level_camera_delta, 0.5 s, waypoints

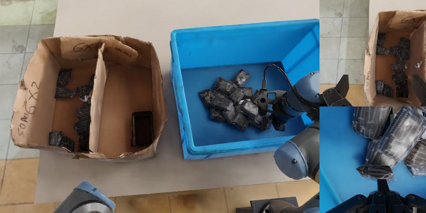R 439 746 270, 16 98 9, 16 -12 98, 1. L -360 411 225, -6 88 47, 100 2 9, 88. Camera 836, 4 92 38, 100 -4 0

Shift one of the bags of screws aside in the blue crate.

R499499501501492497540
